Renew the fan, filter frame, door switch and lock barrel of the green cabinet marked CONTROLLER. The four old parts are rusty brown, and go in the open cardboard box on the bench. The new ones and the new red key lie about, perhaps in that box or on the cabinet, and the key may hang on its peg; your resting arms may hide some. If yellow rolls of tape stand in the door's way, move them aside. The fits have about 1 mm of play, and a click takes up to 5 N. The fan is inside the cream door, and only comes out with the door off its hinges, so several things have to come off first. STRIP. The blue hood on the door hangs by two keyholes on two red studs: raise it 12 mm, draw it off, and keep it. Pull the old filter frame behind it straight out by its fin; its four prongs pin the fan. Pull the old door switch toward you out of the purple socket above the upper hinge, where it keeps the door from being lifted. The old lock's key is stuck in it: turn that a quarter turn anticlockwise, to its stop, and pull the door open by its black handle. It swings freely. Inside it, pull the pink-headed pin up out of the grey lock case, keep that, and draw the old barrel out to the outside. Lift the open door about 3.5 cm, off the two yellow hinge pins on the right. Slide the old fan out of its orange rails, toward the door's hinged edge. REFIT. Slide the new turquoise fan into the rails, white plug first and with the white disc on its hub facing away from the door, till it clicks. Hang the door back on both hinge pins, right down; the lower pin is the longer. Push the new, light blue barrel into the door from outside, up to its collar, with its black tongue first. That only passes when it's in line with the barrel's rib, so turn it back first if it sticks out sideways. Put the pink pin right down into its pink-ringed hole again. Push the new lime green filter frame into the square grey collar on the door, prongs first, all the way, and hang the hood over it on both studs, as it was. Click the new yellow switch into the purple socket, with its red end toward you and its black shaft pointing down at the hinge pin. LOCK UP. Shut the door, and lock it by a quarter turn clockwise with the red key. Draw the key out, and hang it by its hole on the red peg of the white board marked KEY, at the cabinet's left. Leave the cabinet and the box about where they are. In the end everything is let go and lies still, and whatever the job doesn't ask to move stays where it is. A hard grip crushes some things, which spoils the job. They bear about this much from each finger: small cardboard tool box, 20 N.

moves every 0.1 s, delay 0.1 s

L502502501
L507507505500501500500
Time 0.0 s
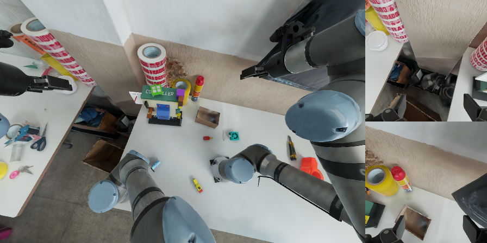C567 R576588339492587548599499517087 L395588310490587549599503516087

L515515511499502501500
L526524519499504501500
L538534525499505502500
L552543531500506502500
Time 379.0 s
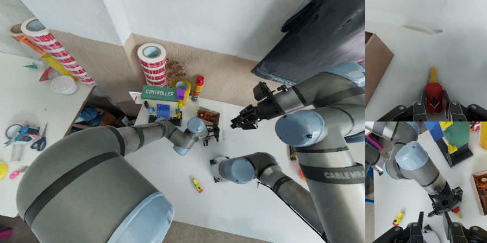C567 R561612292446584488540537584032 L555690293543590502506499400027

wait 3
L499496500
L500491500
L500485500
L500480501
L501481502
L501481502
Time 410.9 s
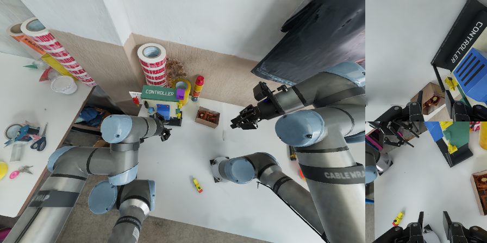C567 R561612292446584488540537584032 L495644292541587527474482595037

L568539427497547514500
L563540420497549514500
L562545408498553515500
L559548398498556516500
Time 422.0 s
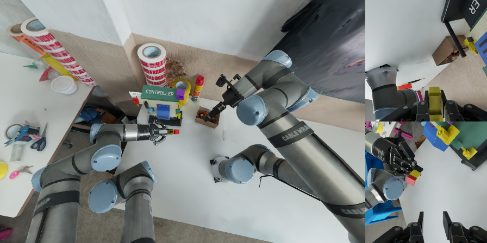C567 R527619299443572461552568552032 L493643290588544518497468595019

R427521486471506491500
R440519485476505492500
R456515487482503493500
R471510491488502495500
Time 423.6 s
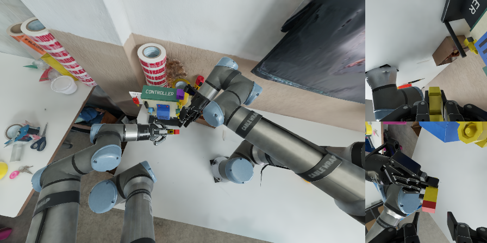C567 R504627292451568445568569525045 L493643290588544518497468595019

R490504491500503489500
R492503493500503490500
R493503493500503492500
R494504494500502494500
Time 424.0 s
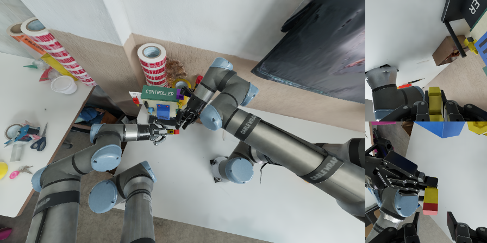C567 R502628289456571445575563522045 L493643290588544518497468595019

R494504495500502496500
R495505495500501496500
R496505495500501497500
R496505495
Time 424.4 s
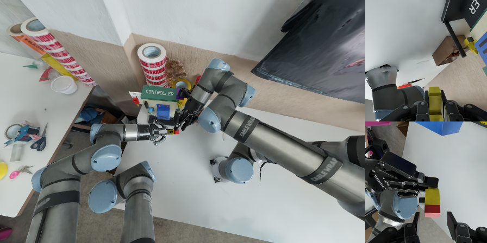C567 R501629288458573446577560521045 L493643290588544518497468595019

R497505496500501497500
R497505496
R498504497
R498504497
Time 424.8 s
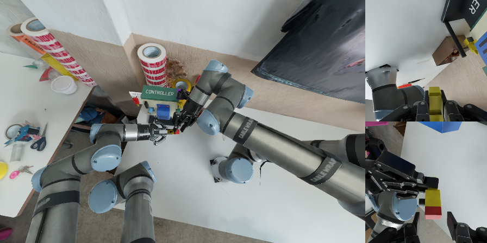C567 R500631287459574446579558520045 L493643290588544518497468595019

R498504498
R498503498
R499503498
R499503498
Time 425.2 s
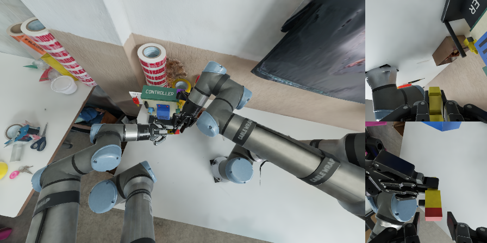C567 R499631286460574446579558520045 L493643290588544518497468595019

R499503498
R499503499
R499503499
R499502499
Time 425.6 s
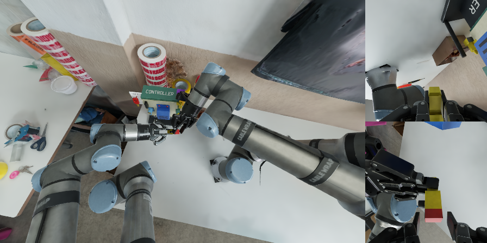C567 R499632286460574446579558520045 L493643290588544518497468595019

R499502499
R499502499
R499503498
R499503499
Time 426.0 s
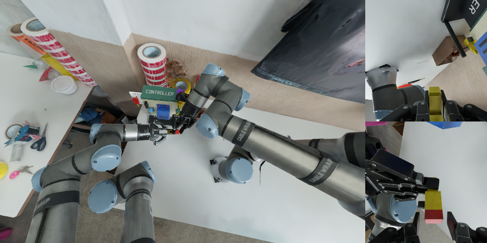C567 R499633285460574446579558520045 L493643290588544518497468595019

R499502499
hold
R500501500500500500460
R500500500500500500460
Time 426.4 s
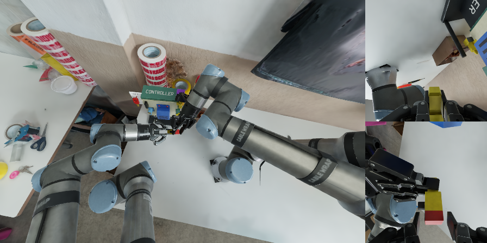C567 R498633285460574446579558520045 L493643290588544518497468595019

R501500500500500500460
hold
R500500500500500500464
R500500500500500500473
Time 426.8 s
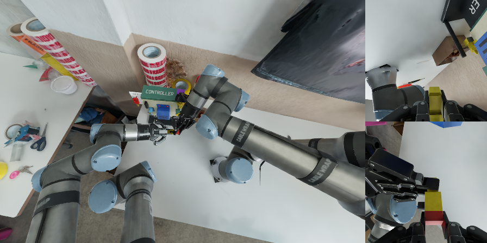C567 R498633285460574446579558520027 L493643290588544518497468595019

R501500500500500500473
R501500500500500500473
hold
R500500500
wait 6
L500500500500500500517
L500500500500500500517
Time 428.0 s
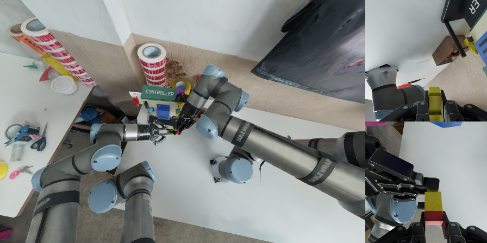C567 R498633285460574446579558520027 L493643290588544518497468595019

L500500500500500500517
L500500500500500500517
L500500500500500500513
hold
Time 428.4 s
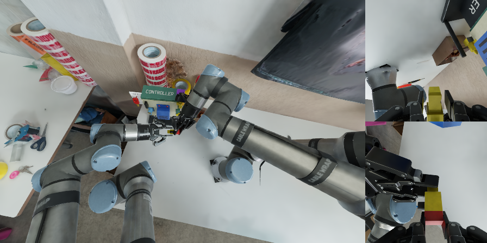C567 R498633285460574446579558520027 L493643290588544518497468595036

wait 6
L496498499
L493497499
L491496499
L489495499
L489495499
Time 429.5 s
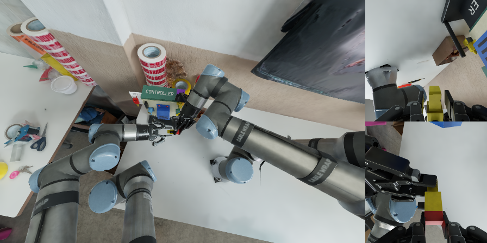C567 R498633285460574446579558520027 L492642290588544518497468595036

L490494499
L490495499
L491495498
L492496498
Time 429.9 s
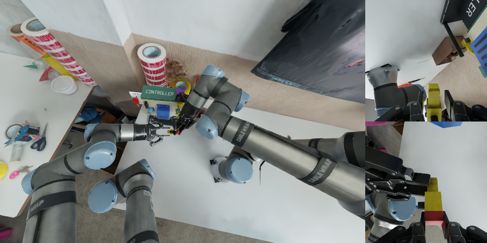C567 R498633285460574446579558520026 L490641289588544518497468595036

L493496499
L494496499
L494496499
L495497499
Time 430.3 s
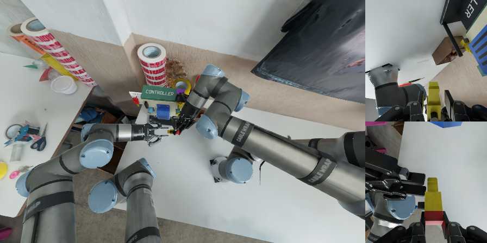C567 R498633285460574446579558520026 L488640289588544518497468595036

L495497499
L495497499
L496497499
L496498499
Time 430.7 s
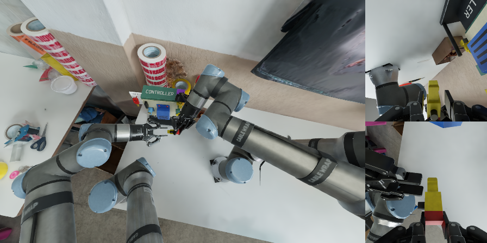C567 R498633285460574446579558520026 L487639289588544518497468595036

L496498499
L497498499
L497496500
L498494500
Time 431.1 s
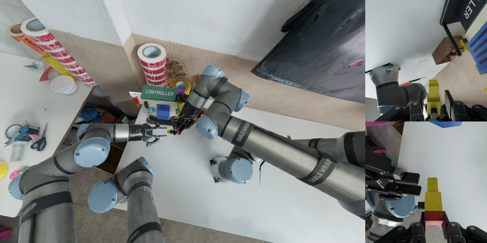C567 R498633285460574446579558520026 L486639288588544518497468595036

L499494500
L499495500
L500497500
hold
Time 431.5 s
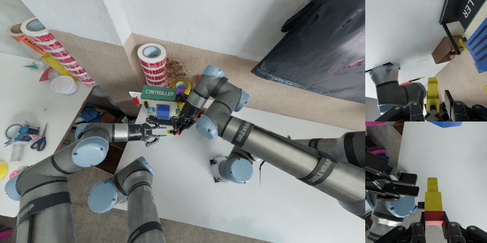C567 R498633285460574446579558520026 L486638288588544518497468595036

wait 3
L495497503503501504500
L483489511511504513500
L464474523522507527500
L442451537533509543500
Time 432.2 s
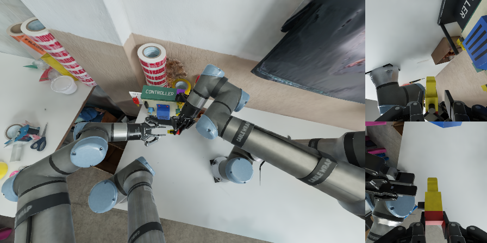C567 R498633285460574446579558520026 L483636290585549519500464593036

L422422549543510557500
L434430542536507548500
L426402544541505555500
L425376541543501558500
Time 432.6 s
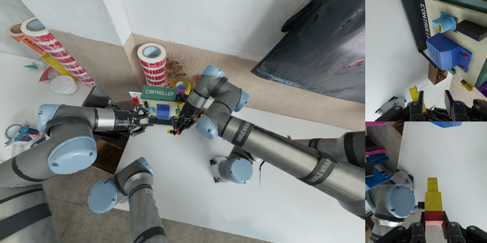C567 R498633285460574446579558520026 L467621300561572532527443577036

L441395531535500546500
L443376524537497547500
L461407514526497533500
L465401508526496532500
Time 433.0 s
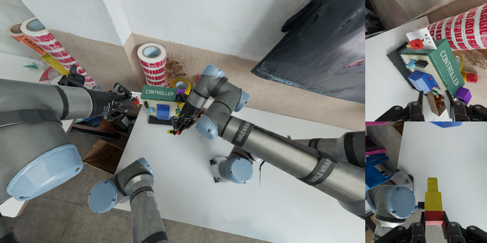C567 R498633285460574446579558520026 L452594307529578555552438559036

L474416503521496526500
L482437501516497519500
L489459500510498512500
L494477500506499506500
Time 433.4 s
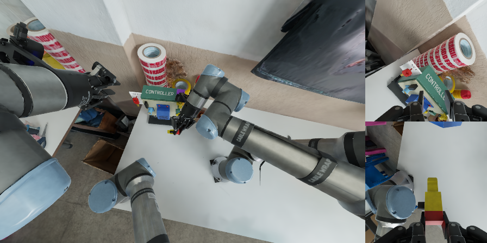C567 R498633285460574446579558520026 L446576308512572568563441551036

L497489500503500503500
L498495500
L499498500
hold
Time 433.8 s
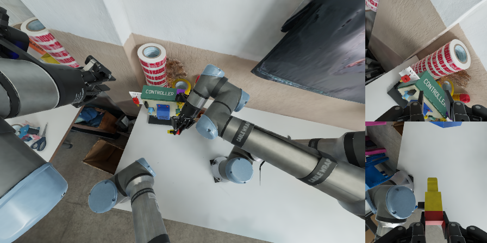C567 R498633285460574446579558520026 L445573308510571570564442550036

hold
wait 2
R501502499500499498490
R503507494500498492490
R507514487501496482490
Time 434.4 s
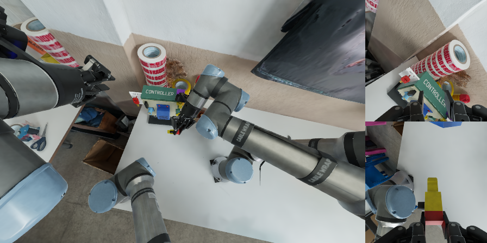C567 R499633285460574446579557520026 L445573308510571570565442549036

R513520479503494471490
R521524473506492460490
R531524471511490451490
R540518473517487445490
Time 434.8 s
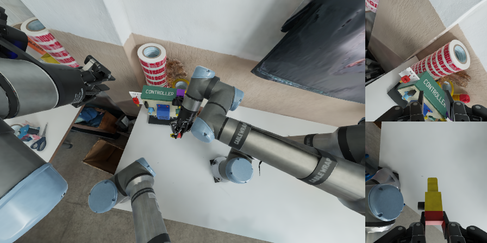C567 R502639279484583447590535526026 L445573308510571570564442550036

R547508480525485443490
R550495490532482444490
R547481501538479447490
R540468511542476453490
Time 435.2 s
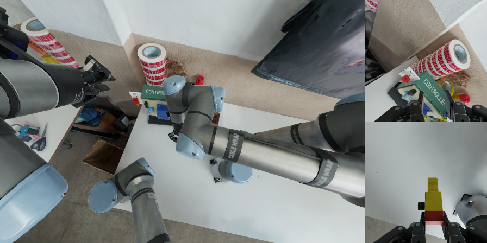C567 R513641274531589466590484540026 L445573308510571570564442550036

R530458518542475461490
R518454521540475469490
R509456521535477477490
R502464517526482485490
